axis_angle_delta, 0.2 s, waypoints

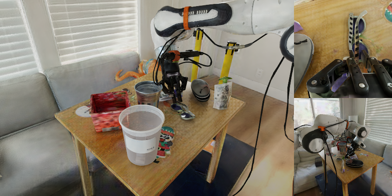R 601 -16 30, -49 33 -80, 52 85 3, 23. Camera 328 590 435, 49 -70 -52, -82 -57 0

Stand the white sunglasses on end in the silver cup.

position: -0.2 0.2 0.1; rotation: -0.32 0.80 -0.50 0.4; gripper: 2.3
